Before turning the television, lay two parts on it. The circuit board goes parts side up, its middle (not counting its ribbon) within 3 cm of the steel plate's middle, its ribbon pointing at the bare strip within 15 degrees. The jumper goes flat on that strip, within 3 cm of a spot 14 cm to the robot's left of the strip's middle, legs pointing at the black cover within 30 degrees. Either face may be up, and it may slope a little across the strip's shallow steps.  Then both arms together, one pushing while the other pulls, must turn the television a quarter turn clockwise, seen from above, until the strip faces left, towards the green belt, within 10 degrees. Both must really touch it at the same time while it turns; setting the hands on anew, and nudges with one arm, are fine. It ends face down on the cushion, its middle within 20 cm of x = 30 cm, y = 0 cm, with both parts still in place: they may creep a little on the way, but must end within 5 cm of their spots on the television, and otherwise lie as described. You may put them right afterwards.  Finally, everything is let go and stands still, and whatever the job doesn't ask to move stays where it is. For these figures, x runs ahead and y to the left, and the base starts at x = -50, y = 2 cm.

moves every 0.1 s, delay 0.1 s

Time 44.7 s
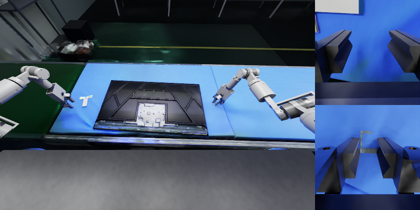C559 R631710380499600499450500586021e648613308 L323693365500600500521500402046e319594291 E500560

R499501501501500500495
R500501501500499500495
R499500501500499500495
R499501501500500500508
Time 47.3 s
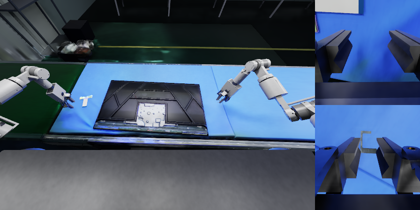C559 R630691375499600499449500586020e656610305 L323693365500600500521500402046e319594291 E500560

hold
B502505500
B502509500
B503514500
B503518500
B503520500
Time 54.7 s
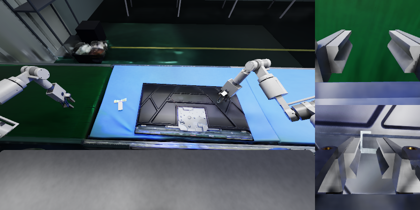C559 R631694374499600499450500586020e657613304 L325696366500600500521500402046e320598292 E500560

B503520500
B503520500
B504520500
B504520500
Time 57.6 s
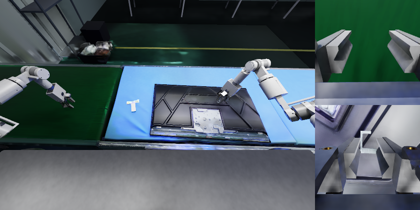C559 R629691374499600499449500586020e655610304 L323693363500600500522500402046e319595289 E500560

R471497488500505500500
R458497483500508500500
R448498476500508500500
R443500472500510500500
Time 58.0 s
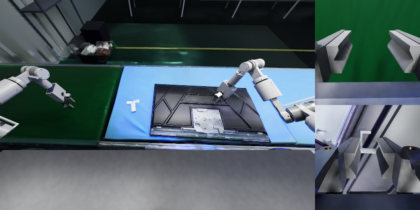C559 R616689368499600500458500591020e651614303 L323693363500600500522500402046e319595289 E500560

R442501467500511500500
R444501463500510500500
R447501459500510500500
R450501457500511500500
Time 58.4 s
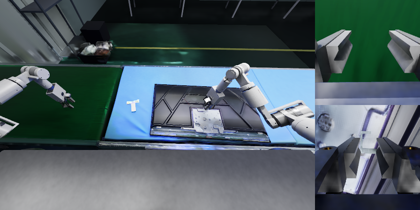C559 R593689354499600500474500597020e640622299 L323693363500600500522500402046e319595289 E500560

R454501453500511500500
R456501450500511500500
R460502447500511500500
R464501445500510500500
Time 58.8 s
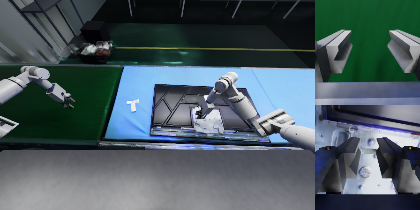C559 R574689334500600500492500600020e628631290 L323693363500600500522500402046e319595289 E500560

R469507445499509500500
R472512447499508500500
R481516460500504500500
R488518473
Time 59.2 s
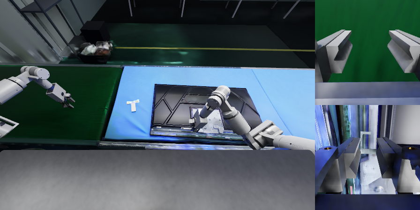C559 R562692312500600499505501600020e619637277 L323693363500600500522500402046e319595289 E500560

R495515484
R497510491
R499505496
R500502499
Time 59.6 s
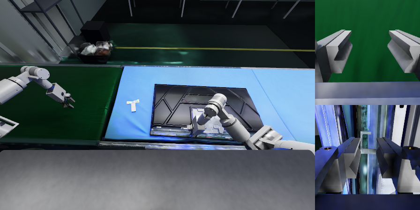C559 R560697306500600500505500600020e619639271 L323693363500600500522500402046e319595289 E500560

hold
hold
R500508500
R499516500
R500516500
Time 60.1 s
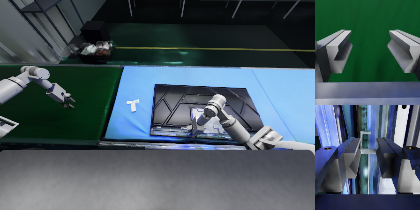C559 R560700306500600500506500600020e619639270 L323693363500600500522500402046e319595289 E500560

R500513500
R500507500
R500502500
hold
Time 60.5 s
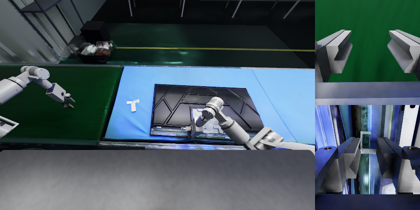C559 R559704306500600499506501600020e620639268 L323693363500600500522500402046e319595289 E500560

hold
R500502500
R500503500
R500503500
R500503500
R500503500
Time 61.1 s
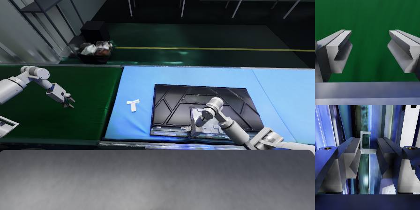C559 R559704306500600499506501600020e620639268 L323693363500600500522500402046e319595289 E500560

R500503500
R500500500
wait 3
R500500500500500500514
R500500500500500500509
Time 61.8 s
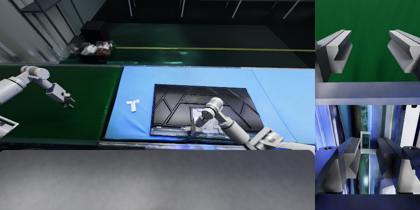C559 R559705306500600499506501600022e620639268 L323693363500600500522500402046e319595289 E500560

R500501500500500500506
hold
hold
hold
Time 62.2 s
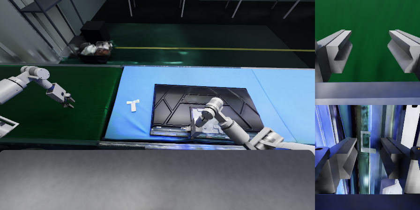C559 R559705306500600499506501600030e620639268 L323693363500600500522500402046e319595289 E500560

R500499500
hold
R500493500
R500487500
R500472502
R501460504
R505462521501508501500
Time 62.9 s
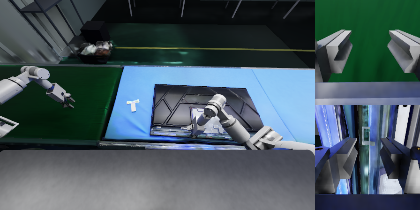C559 R560696306500600499505501600030e618639271 L323693363500600500522500402046e319595289 E500560

R510469536502516502500
R514484550503522503493
R516497557503524504493
R518502559503525504492
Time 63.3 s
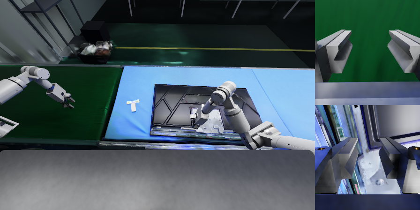C559 R564686322497600502530499596025e615637279 L323693363500600500522500402046e319595289 E500560

R518502559503525503500
R517502560503524503495
R517502560503524504500
R518501559503525504494
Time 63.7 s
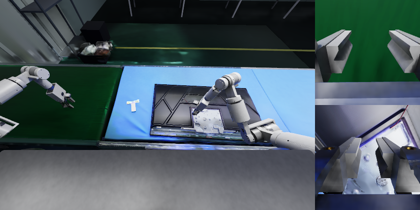C559 R572687347494599508562498578018e615634286 L323693363500600500522500402046e319595289 E500560

R518501559502525503500
R517502560502524503495
R516501560503524503500
R517501559503524503500
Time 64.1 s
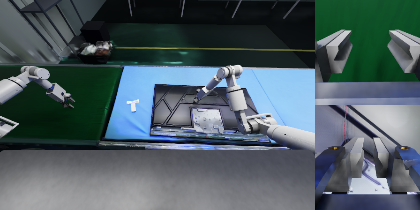C559 R579688372493599513586499550011e612630296 L323693363500600500522500402046e319595289 E500560

R517501560503524504500
R516501558503524504500
R516501557503523503500
R513501548503519502495
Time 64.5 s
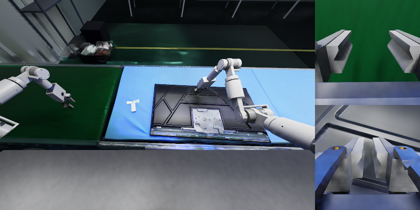C559 R586689396494598520599503516011e608623308 L323693363500600500522500402046e319595289 E500560

R511500539502515502495
R508500525501510502493
R505499517501506501500
R502500508501503500500
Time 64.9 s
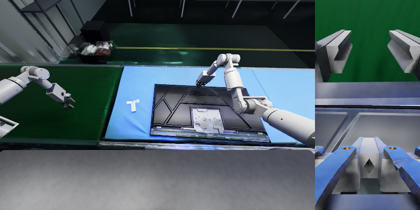C559 R590689410496597523600505497000e606616316 L323693363500600500522500402046e319595289 E500560

R500500503
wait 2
B502496500
B503491500
B503486500
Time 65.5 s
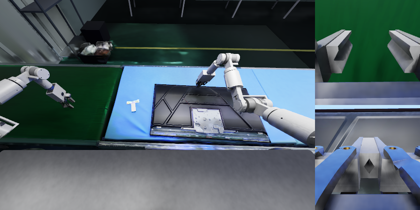C559 R590689412496597524600505495000e606615318 L323693363500600500522500402046e320595289 E500560

B504482500
B504481500
B504480500
B504481500
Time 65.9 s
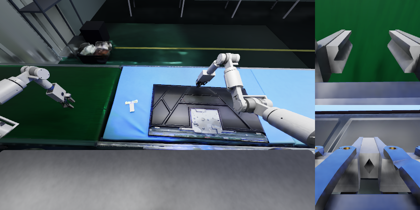C560 R592690410496597524600505495000e607616316 L324694363500600500522500402046e320596288 E500560

B504480500
B504480500
B504480500
B504480500
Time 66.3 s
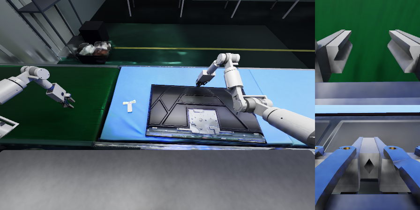C560 R592688410496597524600505495000e607615316 L324693362500600500522500402046e320594287 E500560

B504481500
B504481500
B504481500
B504481500
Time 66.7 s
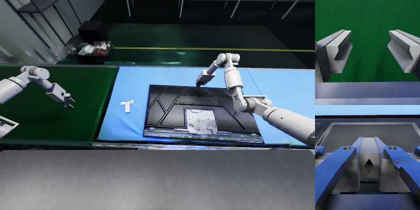C559 R590690410496597524600505494000e604617316 L322694365500600500521500402046e318596290 E500560

B504480500
B504480500
B504480500
B503480500
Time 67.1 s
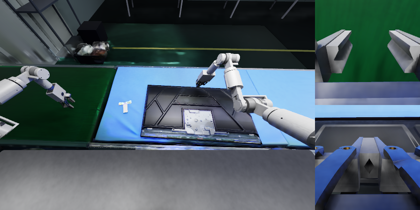C560 R595690409496597524600505494000e610617314 L327694362500600500521500402046e323596288 E500560

B503480500
B504480500
B504480500
B504480500
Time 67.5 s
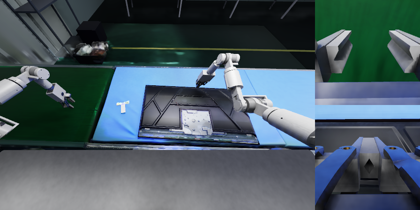C559 R591689412496597524600505495000e605615318 L323693364500600500522500402046e319595290 E500560

B504481500
B504481500
B504481500
B504481500
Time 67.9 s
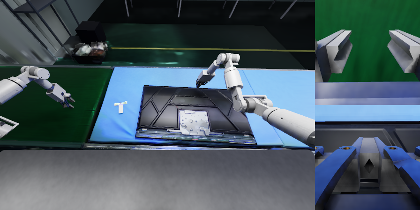C559 R592687414496597524600505495000e607614320 L325691367500600500521500402046e321593292 E500560

B504480500
B504480500
B504480500
B504480500
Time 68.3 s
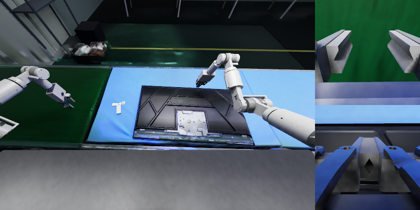C558 R594688413497597524600505492000e606614318 L325692371500600500519500402046e319593297 E500560

B504480500
B504480500
B504480500
B504481500
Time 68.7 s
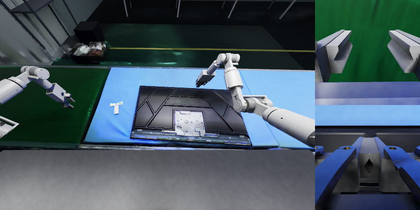C559 R593688412496597524600505494000e607614317 L325692365500600500521500402046e321594290 E500560

B504481500
B504481500
B504481500
B504480500
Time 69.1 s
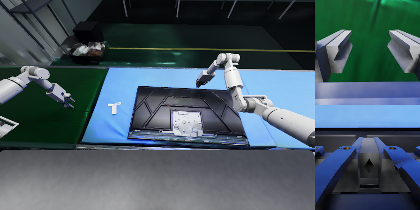C559 R592689412496597524600505495000e606615318 L324693365500600500521500402046e320595290 E500560

B504480500
B504480500
B504480500
B504480500
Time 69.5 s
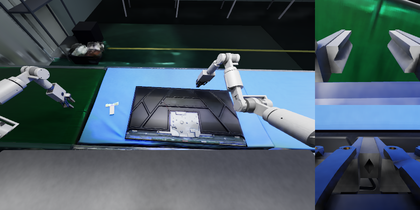C558 R594688414496597524600505495000e609614320 L326692365500600500522500402046e323594291 E500560

B504480500
B503481500
B503481500
B504481500
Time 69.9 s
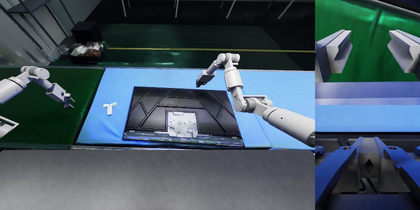C559 R591689414496597524600505495000e606615320 L324693367500600500521500402046e320595292 E500560

B504480500
B504480500
B504480500
B504480500
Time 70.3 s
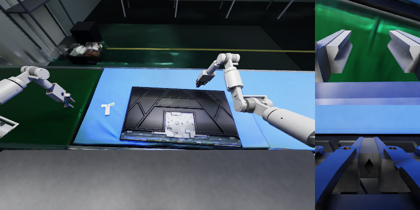C559 R590688410497597524600505493000e604615315 L322692366500600500520500402046e317594291 E500560

B504480500
B504481500
B504481501
B504481501
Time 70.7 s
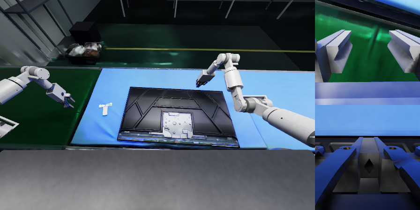C559 R592689416496597524600505495000e607615322 L325693368500600500522500402046e321594293 E500560

B504480500
B504480500
B504480500
B504480500
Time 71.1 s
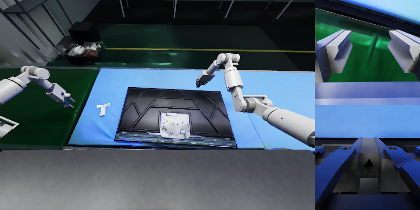C559 R593685414496597524600505495000e608611320 L326689365500600500522500402046e322591291 E500560

B504480500
B504481500
B504481500
B504481500
